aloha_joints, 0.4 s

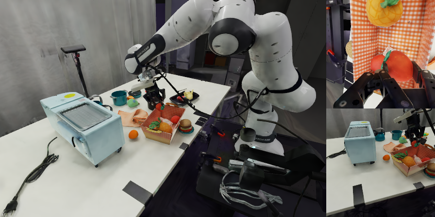R joints 51 35 -58 -108 26 101 64, 506 -7 144, -41 -1 -91, 91 10 -40, 43. Camera 163 689 598, 36 -78 -52, -91 -42 0
[0.888, 0.613, -1.019, -1.891, 0.456, 1.763, 1.124, 0.49]

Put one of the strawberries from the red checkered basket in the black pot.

[0.536, 0.645, -0.944, -1.714, 0.602, 1.838, 0.773, 0.03]
